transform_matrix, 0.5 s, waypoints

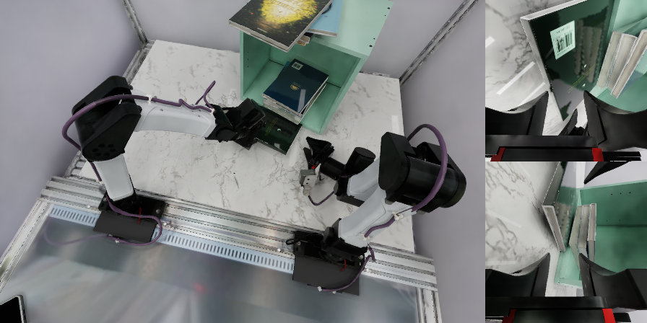R 313 -203 49, 48 85 -23, 29 9 95, 45. L 324 -31 55, 61 -16 -78, 71 -33 62, 55. Camera -93 -68 717, 41 9 -91, 21 -98 0
right matrix: -0.830 0.286 0.480 0.313 0.522 0.094 0.848 -0.203 0.197 0.954 -0.227 0.049; gripper: 0.045
left matrix: 0.351 0.715 0.605 0.324 0.932 -0.326 -0.156 -0.031 0.085 0.619 -0.781 0.055; gripper: 0.055

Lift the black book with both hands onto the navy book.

right matrix: -0.829 0.286 0.480 0.313 0.522 0.094 0.848 -0.203 0.198 0.954 -0.227 0.049; gripper: 0.044
left matrix: 0.344 0.698 0.628 0.334 0.937 -0.299 -0.180 -0.037 0.062 0.650 -0.757 0.084
